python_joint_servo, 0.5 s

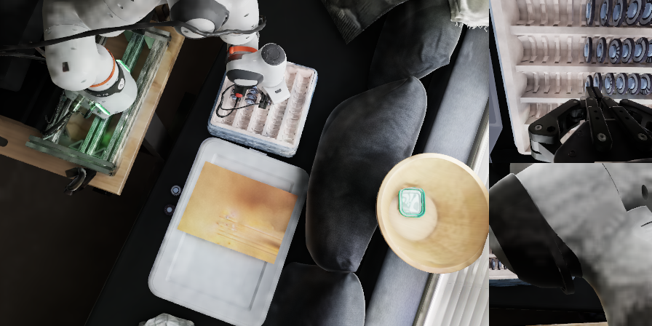R joints 30 53 -2 -123 10 176 16, 438 216 -180, 0 -1 -100, -5 100 -1, 5. Camera 553 -318 1200, -7 20 -98, 94 34 0
arm.servo_j([0.529, 0.933, -0.039, -2.154, 0.173, 3.077, 0.274])
arm.gripper.move(0.005)

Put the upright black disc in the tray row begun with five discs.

arm.servo_j([0.524, 0.945, -0.036, -2.147, 0.173, 3.079, 0.272])
arm.gripper.move(0.000)
